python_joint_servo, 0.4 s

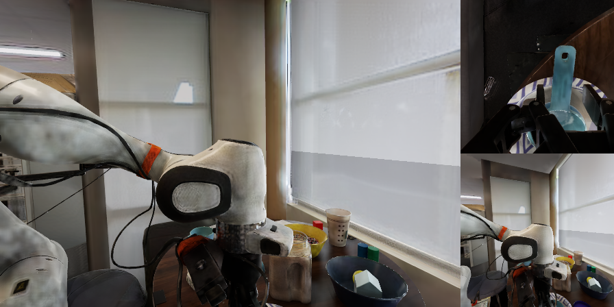R joints 8 -30 -37 -143 -20 118 -12, 348 -220 59, 0 0 -100, 5 100 0, 45. Camera 163 -554 410, 45 89 -7, 89 -45 -2
arm.servo_j([0.133, -0.518, -0.643, -2.499, -0.353, 2.054, -0.212])
arm.gripper.move(0.045)

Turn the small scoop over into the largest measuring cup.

arm.servo_j([0.171, -0.568, -0.609, -2.464, -0.331, 1.993, -0.229])
